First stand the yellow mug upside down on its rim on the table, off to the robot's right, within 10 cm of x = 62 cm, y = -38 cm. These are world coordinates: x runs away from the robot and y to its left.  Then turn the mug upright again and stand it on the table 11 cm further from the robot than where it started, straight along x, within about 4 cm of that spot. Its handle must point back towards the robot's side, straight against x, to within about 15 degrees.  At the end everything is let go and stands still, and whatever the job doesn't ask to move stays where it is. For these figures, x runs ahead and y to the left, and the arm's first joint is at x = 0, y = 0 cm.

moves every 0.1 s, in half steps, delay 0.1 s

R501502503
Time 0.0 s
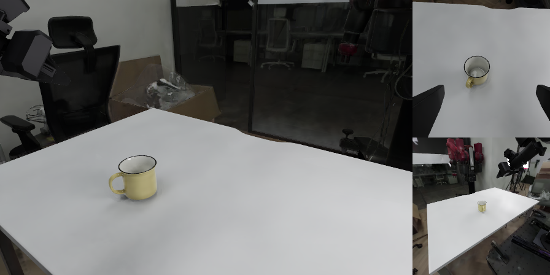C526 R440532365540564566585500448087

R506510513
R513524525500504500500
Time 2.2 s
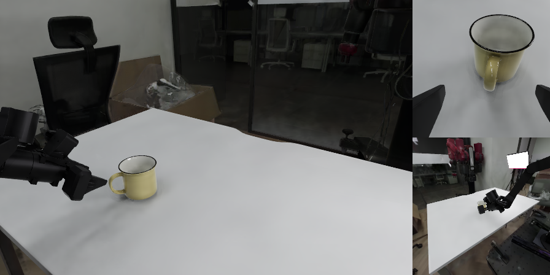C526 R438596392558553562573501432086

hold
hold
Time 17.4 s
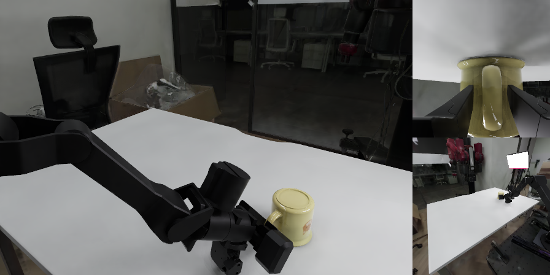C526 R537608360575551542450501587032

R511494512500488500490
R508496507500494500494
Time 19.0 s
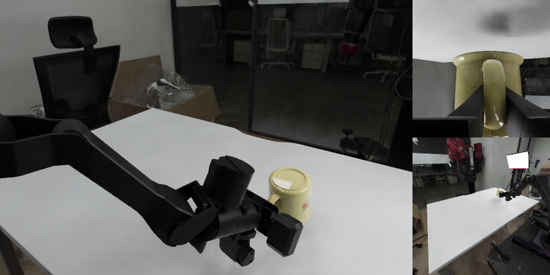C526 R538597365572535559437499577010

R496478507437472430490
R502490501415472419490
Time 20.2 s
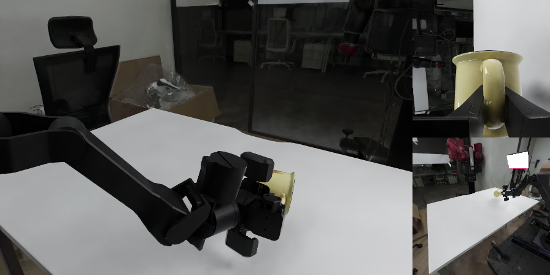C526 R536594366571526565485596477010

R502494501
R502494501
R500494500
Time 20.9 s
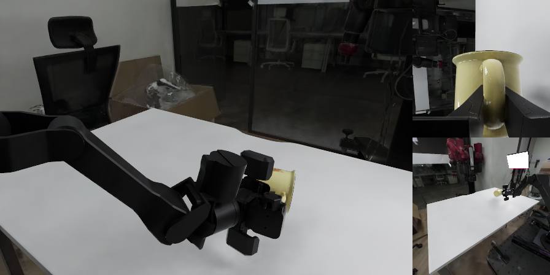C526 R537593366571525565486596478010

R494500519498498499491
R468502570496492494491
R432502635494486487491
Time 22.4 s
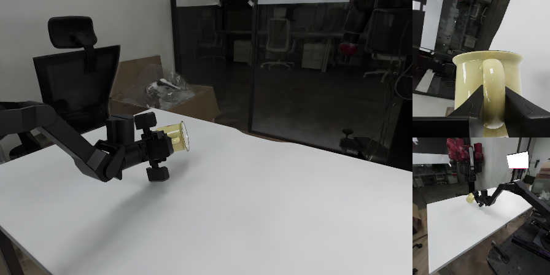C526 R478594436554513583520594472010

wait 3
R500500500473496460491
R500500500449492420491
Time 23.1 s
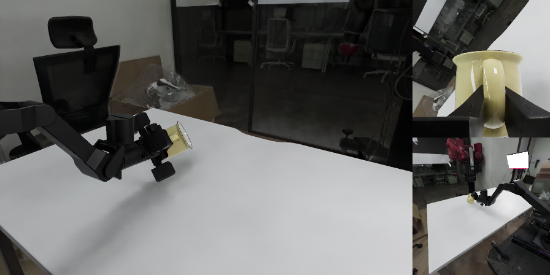C526 R478594436553513584552573455010

R500500500435488403491
R500498500436488401491
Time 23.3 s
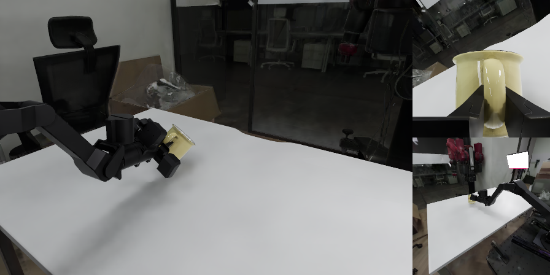C526 R478595435552514584574540447010

R499508497461492441491
R496518494487496481491
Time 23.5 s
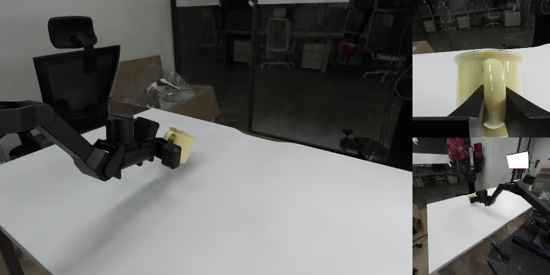C526 R478594435552515584585504447010

R494526492501500503506
R495528490
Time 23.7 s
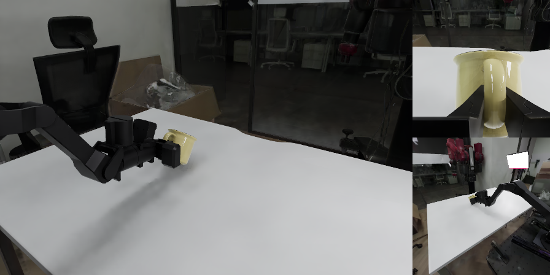C526 R478596435552515584585500448010

R492522485498500499509
R486524479
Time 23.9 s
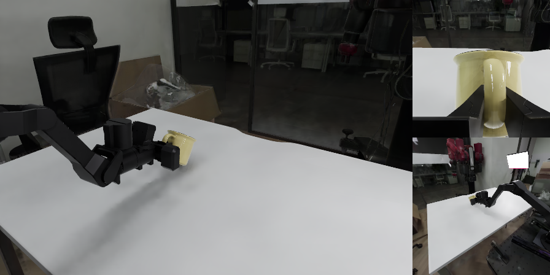C526 R477596434552513584585501448010

R485524476
R486522479
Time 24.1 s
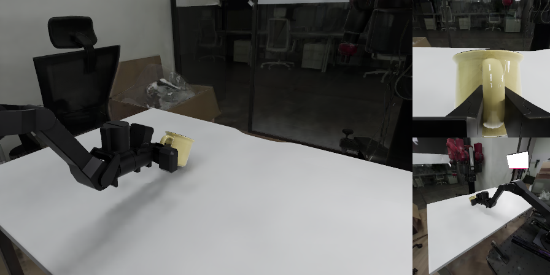C526 R476597432552512585585500448011

R487524477
R485528476
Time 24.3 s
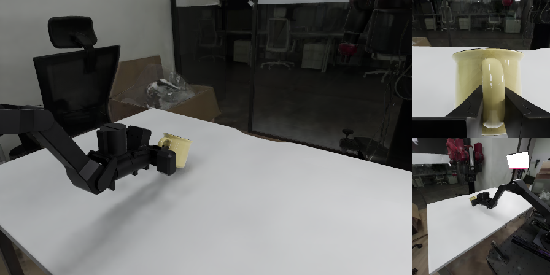C526 R475597430552512585585500448011

R487528481
R489526482496500501509
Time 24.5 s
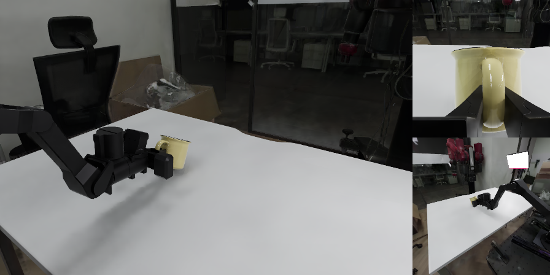C526 R473599428552512585585500448011

R488526479
R487528481
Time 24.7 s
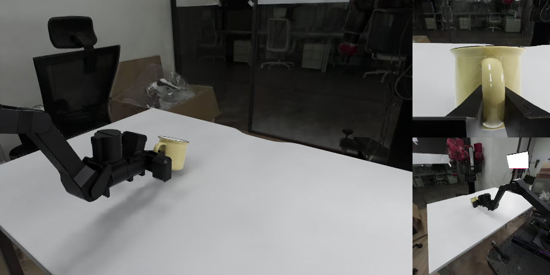C526 R472600426552513585585500448012

R490524486
R492520485
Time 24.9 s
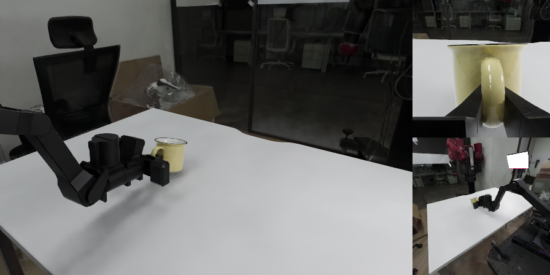C526 R471602425552513585585500448012

R490522484
R493518489
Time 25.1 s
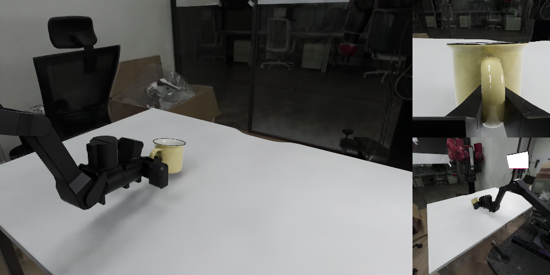C526 R470603423552514585585500448012

R494518492
R495518490
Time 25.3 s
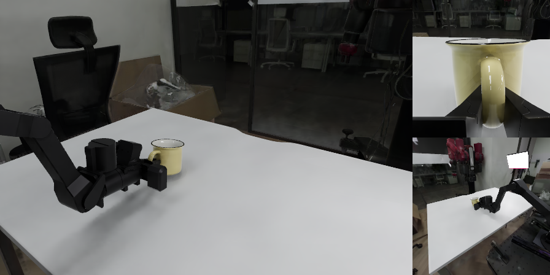C526 R470604422552514585585500448012

R493518489497500503500
R495518490
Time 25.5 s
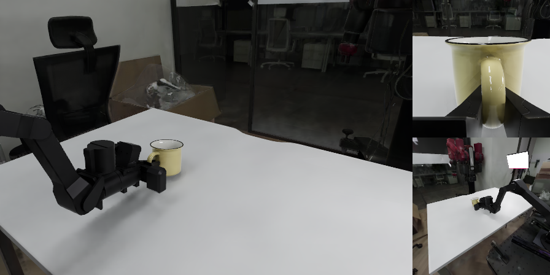C526 R469605422552514585585500448011

R496516492
R496518492
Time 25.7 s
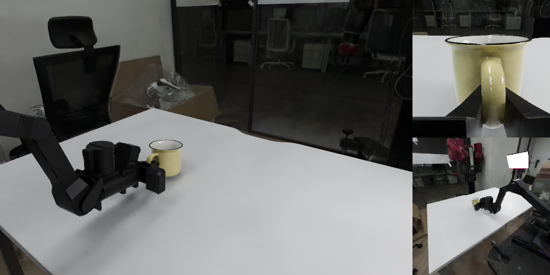C526 R469605421552514585585500448011

R496520492
R496520492
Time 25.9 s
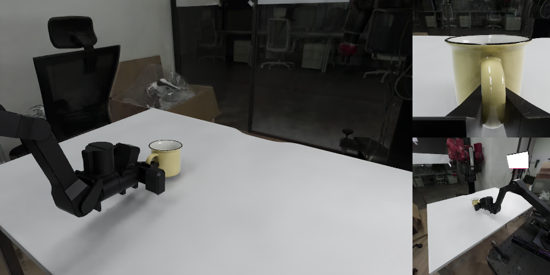C526 R469605421552513585585500448012

R494520492
R494522492
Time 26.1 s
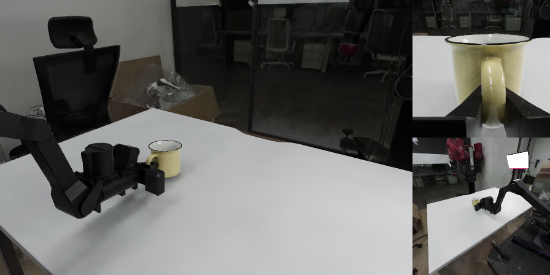C526 R469606420552513585585500448012

R497522491
R498516493497500501514
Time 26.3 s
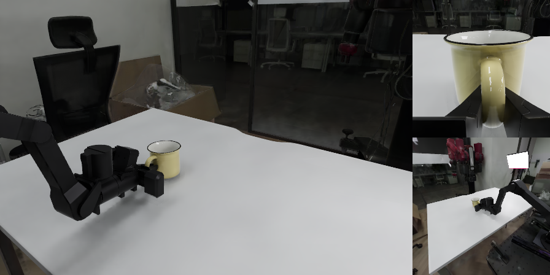C526 R468607420552513585585500448012

R499514496497500503505
R499510497
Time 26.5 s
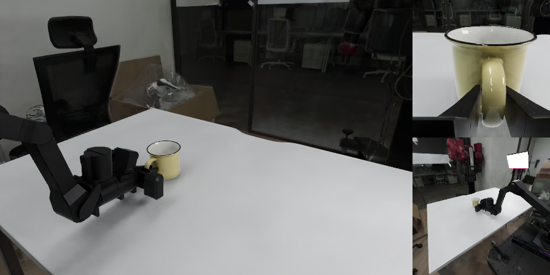C526 R468608419551514585585500448020

R499506497497500501495
R499508497
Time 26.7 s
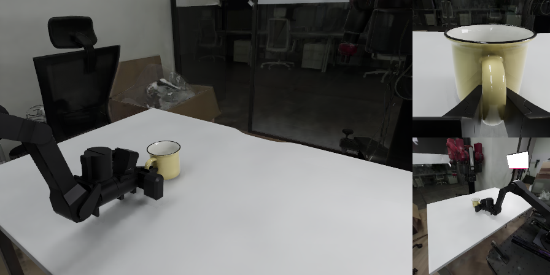C526 R468608419551515585585500448016

R501508498
R500504500
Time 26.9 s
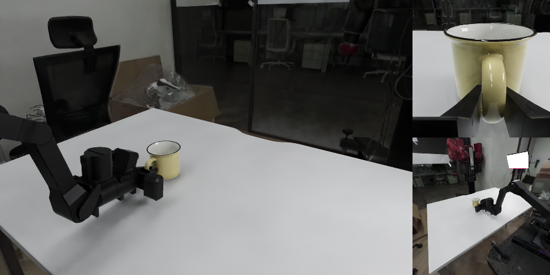C526 R468609419551515584585500448017

hold
R501504498500500500525
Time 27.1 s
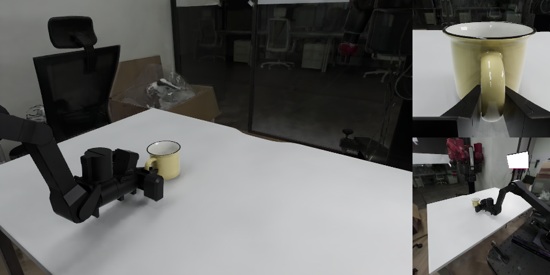C526 R468609419551516584585500448017

R499506497500500500525
R497510497500500500513
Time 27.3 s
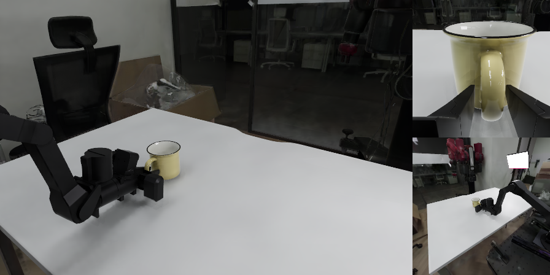C526 R468609419551516584585500448037

R497512497
R499510497
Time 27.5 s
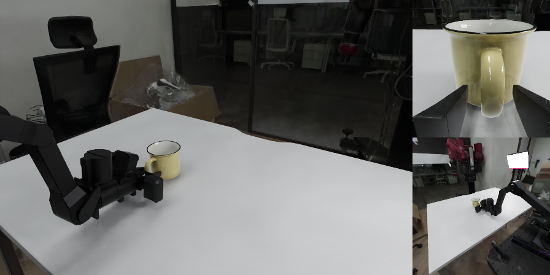C526 R468610419551515584585500448042

R498504499
hold
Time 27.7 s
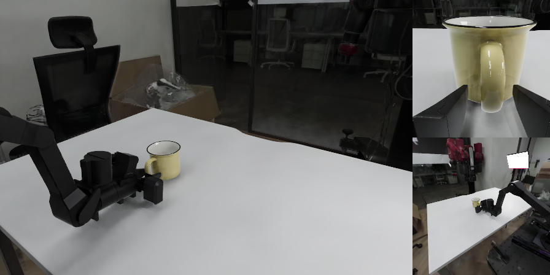C526 R467611418551515584585500448042

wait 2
R488478479495500503500
R477454463492500506500
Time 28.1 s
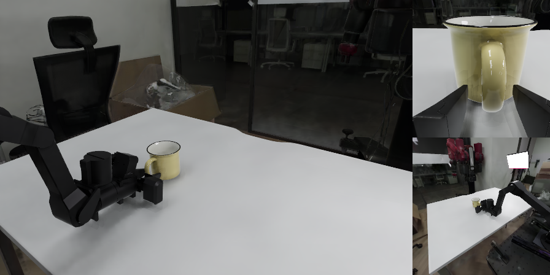C526 R467610418551516584585500448042

R472440457487500506500
R473438460487500508500
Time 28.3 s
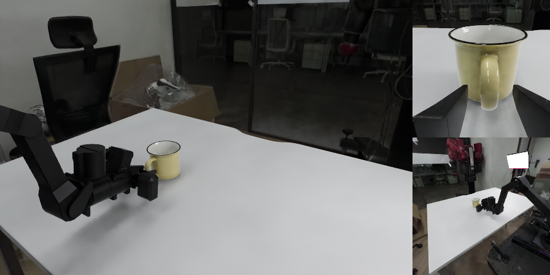C526 R465605414551520584585500448042

R475436460484500510504
R476434465484500511500
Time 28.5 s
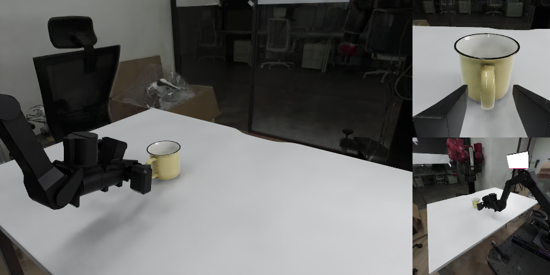C526 R462598410550526583585500448043

R476434465484500511505
R478434465484500511500
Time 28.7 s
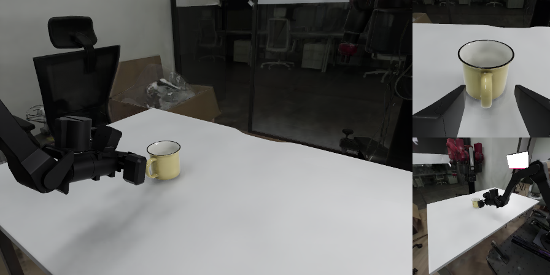C526 R460591407549532581585500448046

R488462479489500507500
R496488492
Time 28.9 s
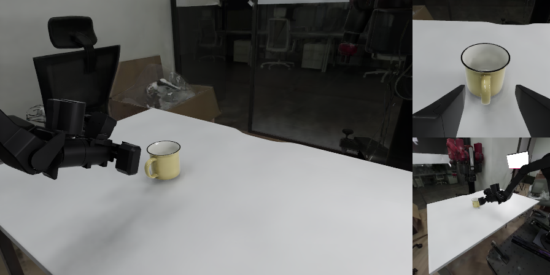C526 R458585404548538579585501448047

hold
hold
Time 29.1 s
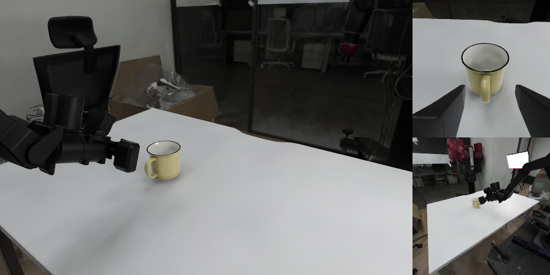C526 R458584403548539579585501448047

hold
hold
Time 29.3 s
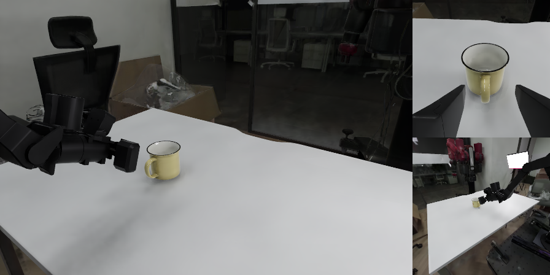C526 R458584403548539579585501448047

hold
hold
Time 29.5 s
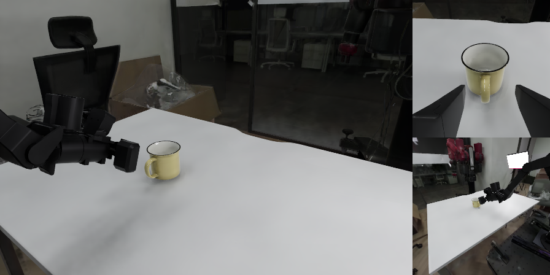C526 R458584403548539579585501448047

hold
hold
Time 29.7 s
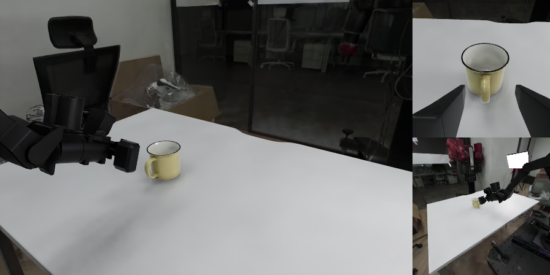C526 R458584403548539579585501448047

hold
hold
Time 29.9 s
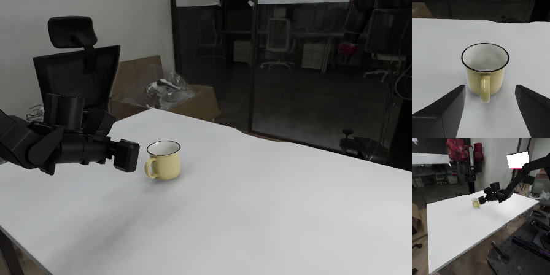C526 R458584403548539579585501448047

hold
hold
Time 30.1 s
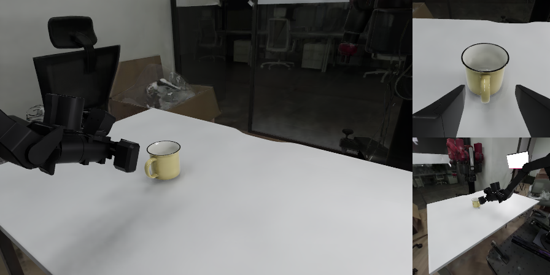C526 R458584403548539579585501448047

done
